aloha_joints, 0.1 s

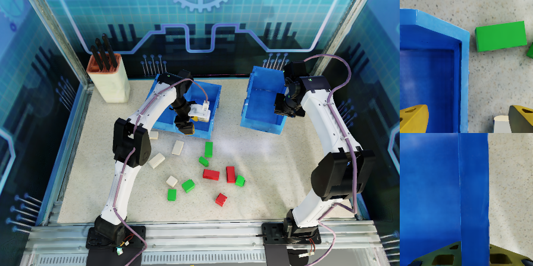R joints 5 99 97 -68 8 19, 390 -301 208, 34 -12 -93, -29 -96 2, 11. L joints -26 139 133 -80 24 75, 402 33 106, -13 -39 -91, -97 22 5, 60. Camera -118 22 918, 51 -2 -86, -2 -100 1
[-0.454, 2.421, 2.320, -1.399, 0.424, 1.303, 0.62, 0.082, 1.732, 1.686, -1.180, 0.148, 0.340, 0.11]

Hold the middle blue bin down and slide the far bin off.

[-0.515, 2.395, 2.400, -1.477, 0.364, 1.272, 0.62, -0.027, 1.696, 1.591, -1.068, 0.073, 0.211, 0.00]
